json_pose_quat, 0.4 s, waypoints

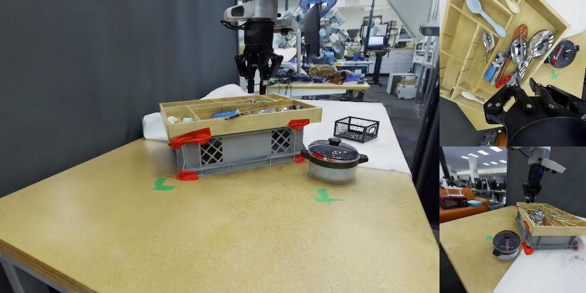R 698 -28 214, 1 2 -100, -100 4 -1, 34. Camera 322 575 315, 61 -71 -35, -77 -64 -4
{"arm": {"position": [0.698, -0.028, 0.214], "rotation": [0.012, -0.694, 0.720, 0.005], "gripper": 0.034}}

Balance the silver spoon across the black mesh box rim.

{"arm": {"position": [0.703, -0.033, 0.205], "rotation": [-0.001, -0.695, 0.719, 0.001]}}
